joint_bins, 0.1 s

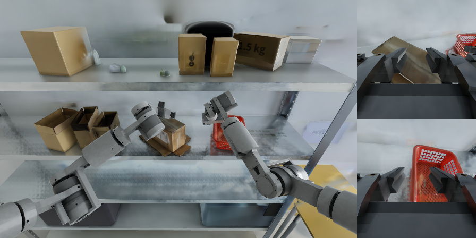R joints 160 -103 -74 -43 -43 71 25, 883 -203 106, 71 -27 -66, -17 -96 21, 51. L joints 27 102 -57 -65 8 77 -47, 837 66 185, 80 -16 -57, -20 -98 0, 40. Torso joints 323. Base. Camera 100 1 652, 83 0 -55, 0 -100 0

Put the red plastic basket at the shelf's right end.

128 128 128 132 127 125 131 180 128 128 128 128 128 128 128 140 128 128 128 128
